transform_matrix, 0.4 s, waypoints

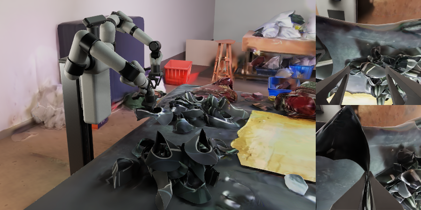R 202 240 131, -9 36 -93, 9 93 35, 5. L 173 406 239, 3 1 -100, -8 100 0, 70. Camera 924 -1587 887, -33 88 -34, 94 35 0
right matrix: -0.992 0.087 -0.087 0.202 0.050 0.932 0.360 0.240 0.112 0.353 -0.929 0.131; gripper: 0.005
left matrix: -0.996 -0.080 0.032 0.173 -0.080 0.997 0.006 0.406 -0.032 0.004 -0.999 0.239; gripper: 0.070

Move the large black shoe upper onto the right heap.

right matrix: -0.993 0.089 -0.078 0.212 0.056 0.935 0.350 0.238 0.105 0.343 -0.934 0.139; gripper: 0.000
left matrix: -0.996 -0.086 0.036 0.173 -0.086 0.996 0.001 0.405 -0.036 -0.002 -0.999 0.240; gripper: 0.072
